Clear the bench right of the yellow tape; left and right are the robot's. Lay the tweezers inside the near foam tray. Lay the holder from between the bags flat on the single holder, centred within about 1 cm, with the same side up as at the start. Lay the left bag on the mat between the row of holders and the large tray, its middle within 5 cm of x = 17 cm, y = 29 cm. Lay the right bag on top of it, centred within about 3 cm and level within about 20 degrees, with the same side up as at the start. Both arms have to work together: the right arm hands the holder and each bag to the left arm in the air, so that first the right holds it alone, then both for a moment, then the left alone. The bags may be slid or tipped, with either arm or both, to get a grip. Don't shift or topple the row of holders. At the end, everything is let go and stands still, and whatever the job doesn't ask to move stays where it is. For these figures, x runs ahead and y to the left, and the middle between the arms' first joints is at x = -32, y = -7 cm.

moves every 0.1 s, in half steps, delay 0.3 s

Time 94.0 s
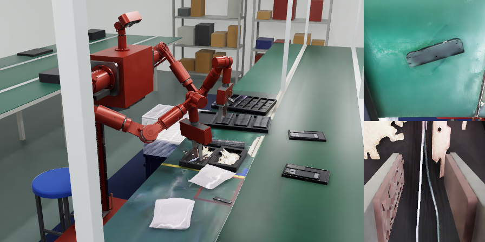C520 R519706688513599511566500425025e464658640 L555687768494600503466500406094e526661793

R500490500
R500478500
R500474500
R500474500
R500474500500500500540
R500476500500500500540
R502478501500500500540
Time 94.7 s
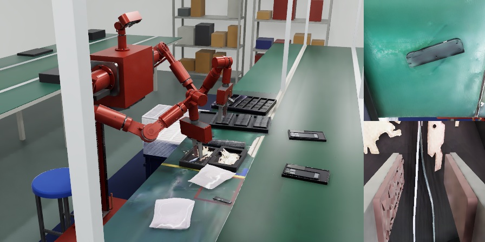C520 R519702687513599510566499425025e465656640 L555687768494600503466500406094e526661793

R500478500500500500533
R500476500501500498518
R500478500
R500488500
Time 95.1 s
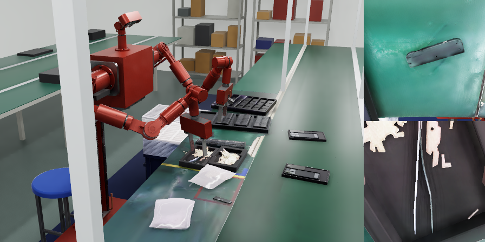C520 R519697687512599510566499425089e467654641 L555687768494600503466500406094e526661793

R500496500
hold
hold
R511500493500508500500e500498500
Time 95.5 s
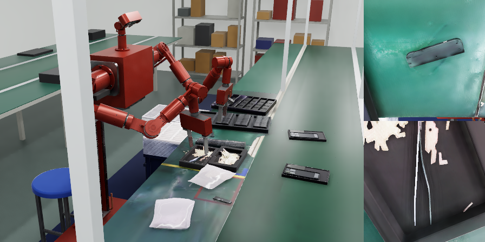C520 R519695687513599510566499425093e468653641 L555687768494600503466500406094e526661793

R544500470503532495500e501500494
R580502436504558489500e499502486
R601504402505576484500e500502481
R605506376504584481500e499504478
R594508360503584483500e499504478
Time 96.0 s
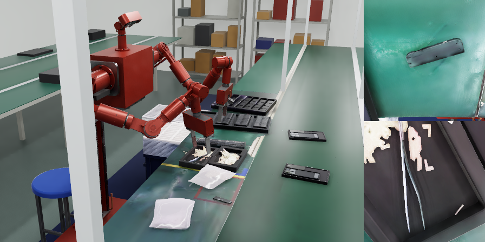C520 R528694681519598509548498412093e468653639 L555687768494600503466500406094e526661793

R574508362502576485500e498502480
R553508385501560487500e499502483
R530506427500536493500e499500490
R510502471499514497500e500500496
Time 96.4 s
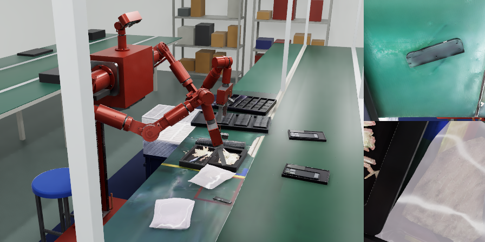C520 R548695654534594495488499401093e467653636 L555687768494600503466500406094e526661793

R501500494
hold
hold
hold
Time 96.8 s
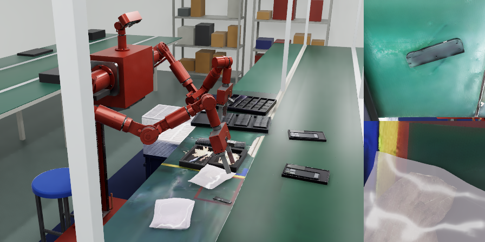C520 R551696644535593489472499404093e467653634 L555687768494600503466500406094e526661793

R501512503 L496504491501498503461
R502524504 L493508484501494503461
R502528504 L493508481499494502476
R501520503 L495506485499496502495
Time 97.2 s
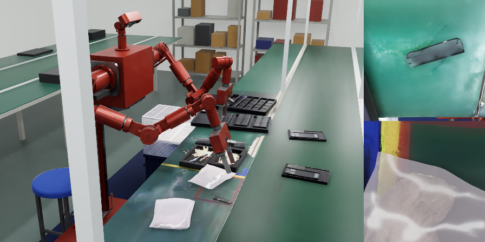C520 R552696644536593489472500404093e467654634 L555687768493600503466500406079e526661793

R500520500 L493506484500496500500e503500507
R500526500 L493506481500494500500e505498508
R500530500 L491506483501494503500
R500520500 L494504487
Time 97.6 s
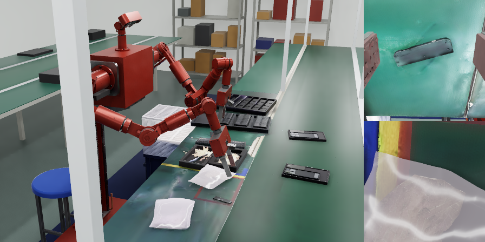C520 R552701645536593490472500404093e466655634 L553689764492600503471500404058e525661791

R500516500 L494504487500496500500
R500520500 L493506484e503498507
R486514501 L493506481499496502500e506496509
R474506501501500503500 L493506481499494502500
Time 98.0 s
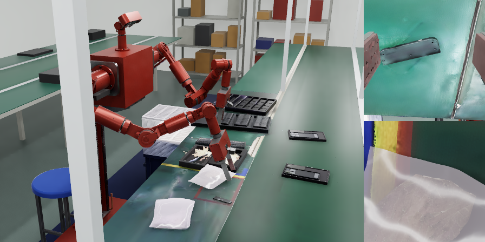C520 R552706645536593490472500404093e465657635 L552689761491600503474500403057e525661791

R477504500 L494504482499494502500
R483504490502500504500 L493504481501496503500
R486502477 L491504480502494501500e507496504
R487500471500500504500 L491504480500494500500e508496510
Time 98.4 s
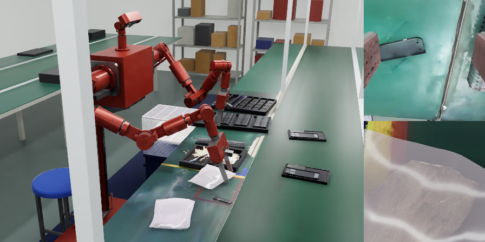C520 R549708645535593490472500404093e463660634 L550691758490599501477499403057e525661791

R485500475 L493504481499494502500
R483500478501502503500 L492506479499494502500
R483502478502502504500 L491506480499494502500
R479502480 L491504480501494503500e507494504
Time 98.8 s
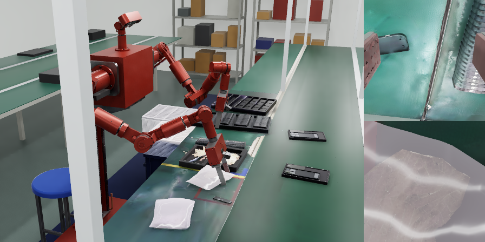C520 R545708641532594490472500404093e461661631 L549692754488599501482499402057e525660790

R476500481501502503500 L492504479502494501500e512490507
R475502483500502504500 L493504481500496500500
R475500487 L493504481499496502500
R473502491502500504500 L491502480499494502500
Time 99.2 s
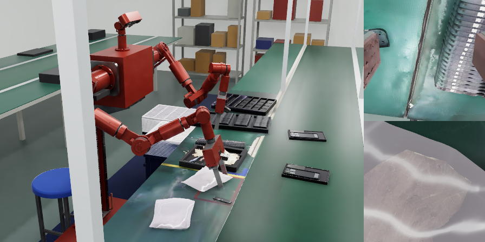C520 R541709636530595490470500404093e460663628 L547693749487599501487499401057e525660789

R472502492 L491502480499494502500
R473500495501502503500 L492504479501494503500e510490503
R473500498500502504500 L492504479502494501500e512488507
R473502498 L493502481500494500500
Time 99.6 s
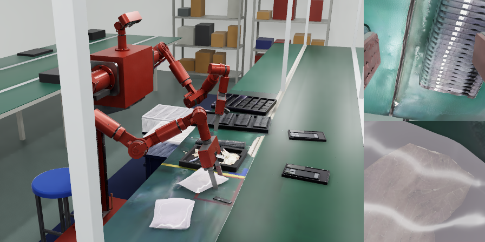C520 R536709634528596491470500405093e457665627 L545693745486599500491498400057e526659788

R472502500502500504500 L491504480499494502500
R468502502 L492504479499494502500
R471500501501502503500 L492502479500494500500
R472502504 L491502480500494500500e509490501
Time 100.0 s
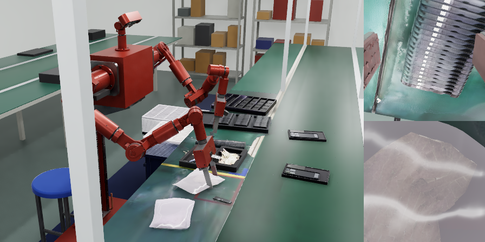C520 R530709634525596491470499405093e455668626 L543694741485599499495499400057e526658787

R474500505501502503500 L491502480501494503500e511488504
R471502506501500505500e493504489 L493502481501494503500
R471502506e493506489 L492502479
R472500504501500503500 L492504479499496502500
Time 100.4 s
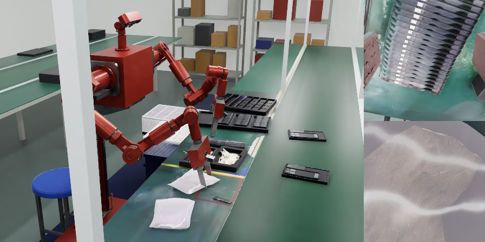C520 R524709635523597492469500405093e452670625 L541695737484599499500499400057e526658785

R473502507502502504500 L492504479499494502500
R474502508 L491502480499492502500
R472500508501502503500 L491502480500494500500e507490497
R472500508500502504500 L492502479502494501500e510488499
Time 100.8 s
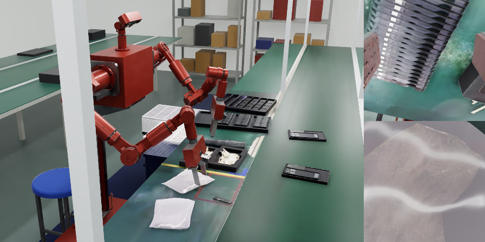C520 R518709636521598493468500405093e450671624 L540695733483599498504498400057e526657784

R474502508501500505500 L494500480501494503500
R474502508 L491502480499494502500
R472500508501500503500 L491502480499494502500
R472500508501502503500 L492500479499494502500
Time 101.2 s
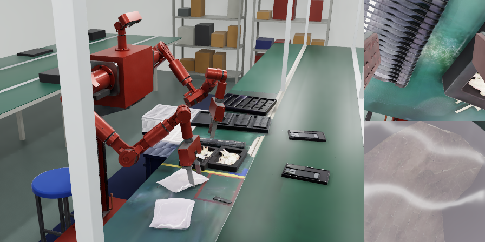C520 R513709638518598493467499405093e448673625 L538696729482598497509499400057e526656782

R474500508501502503500 L492502479500494500500e508488498
R473502510502500504500 L491502480500494500500e512486500
R473502510 L493500481501496503500
R472500508501502503500 L492500479501494503500
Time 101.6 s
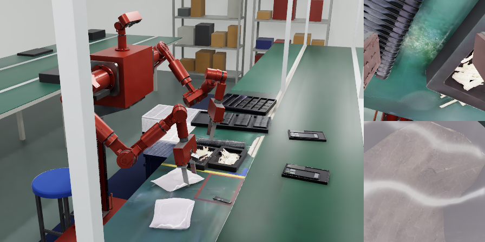C520 R507709640516599494467500406093e446675626 L536696724481598496514498401057e526655779

R472500508500502504500 L490500478499494502500
R474502508 L492502479500494500500
R474502508502500504500 L492502479500494500500e510486499
R472500508 L491500480499494502500e513484501
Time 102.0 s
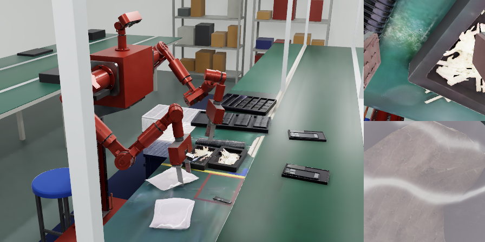C520 R501709641513599495466500406093e444676627 L534696720480598495518499402057e527653778

R473500507501502503500 L493500481499494502500
R471502506501502503500 L492500479499494502500
R473500507502500504500 L492500479502494501500
R473500507 L491500480502494501500e508484495
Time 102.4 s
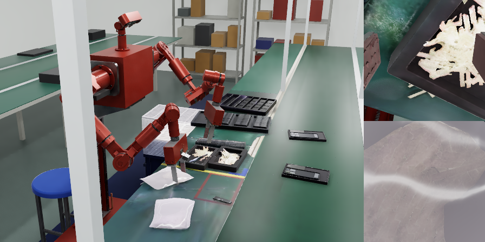C520 R496709643511599496466500406093e442678627 L532697716480598494523499403057e527651777

R472502504501502503500 L492500479499496502500e512482500
R472502504500502504500 L494500480499496502500
R484500504 L496500488
R500492500 L495500490500496500500
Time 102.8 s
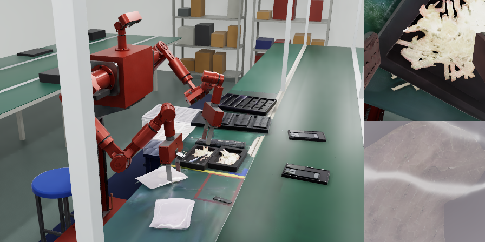C520 R490709644509600497465500406093e440679628 L530697711479598493526499404057e527649775

R508484495 L494500487e507488500
R508482495 L493500484499496502500e508486498
R505482499 L495500485499496502500
R502484501e514490488 L495500485500496500500
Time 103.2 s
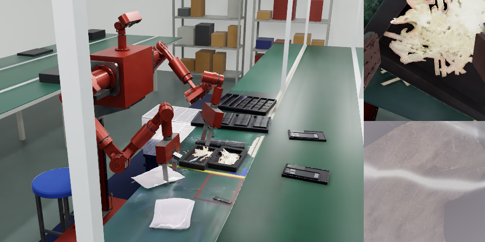C520 R488708644508600496465499406093e440679628 L529697708479597493529499404057e527648773

R500488500e510492487 L496500488500496500500
R501486498 L497492493501496503500
R500482500 L498482499501494503500
R500480500 L500476500500494500500e515482507
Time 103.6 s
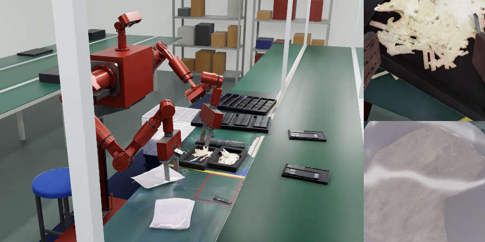C520 R489705645508600497465500406093e443677627 L528697706478597492532499405057e528646773

R500480500 L500478500500494500500e516480508
R500480500 L503478499499494502500
R502480501 L501478498499496502500
R502488501 L500486500
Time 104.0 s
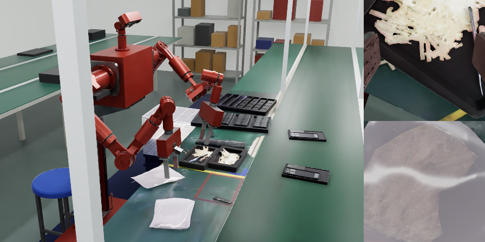C520 R488701644507600496465499406093e445676627 L528693706477597491537500407057e529644772

Re503496490
Re502498489
hold
hold
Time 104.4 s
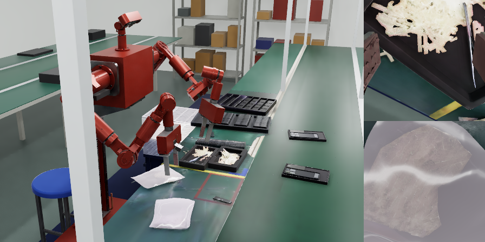C520 R489698645508600497464500407093e447674627 L528690706477597490538500408057e530642773

hold
R514500492501502498500e501498494
R548502475500506493500e507492485
R589506449497512486500e513486475
R620504421494518480500e520480467
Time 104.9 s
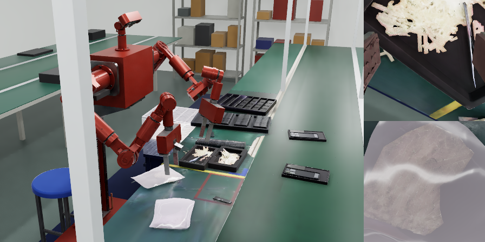C520 R489698644508600497464500407093e448673625 L528690705477597490538500408057e530642773

R637502393488520477500e521474461
R638498376487520476500e522470460
R625492367486520477500e521470461
R603488373485516479500e517472464
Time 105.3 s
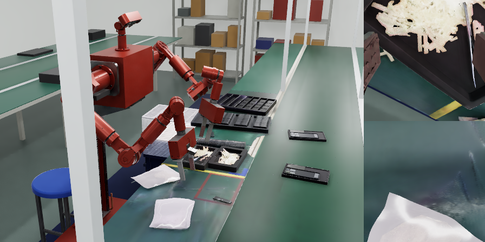C520 R513700629520597491454501411093e451670619 L528690706477597490538500408057e530642773

R576488397487512483500e512478472
R545492434492508490500e508486484
R516496474e504494493
R503498495
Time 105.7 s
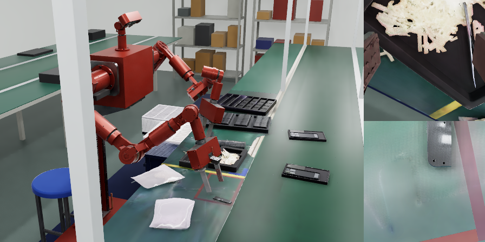C520 R535698603533592478444500417093e455665613 L528690705477597490538500408057e530642773

hold
hold
hold
R495512504500498500460
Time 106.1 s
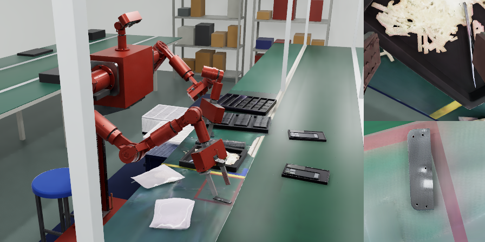C520 R537698600534591475442499418093e455664611 L528690705477597490538500408057e530642773

R492522509500496500460
R493518508500496500465
R493518508500496500484
R490522508500496500493
R491518506
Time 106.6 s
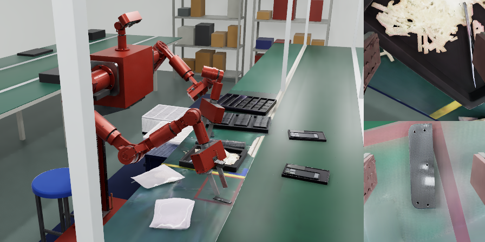C520 R536700601535591476444500417051e454665612 L528690705477597490538500408057e530642773

R497520501
R500526500
R500522500
R500516500
